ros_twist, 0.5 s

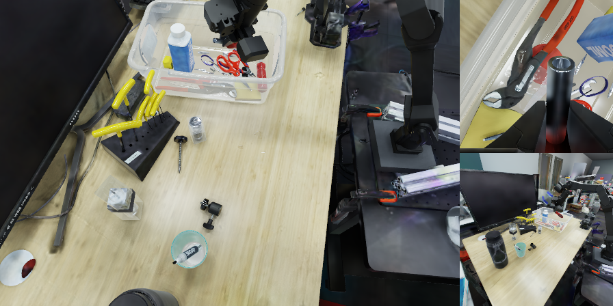R 477 -132 214, 40 -11 -91, 48 -82 31, 8. Camera 429 404 701, 3 -45 -89, -100 -7 0

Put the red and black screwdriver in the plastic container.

twist: {linear: {x: -0.009, y: -0.189, z: -0.201}, angular: {x: 0.09, y: 0.14, z: -0.41}}
gripper: {position: 0.000}
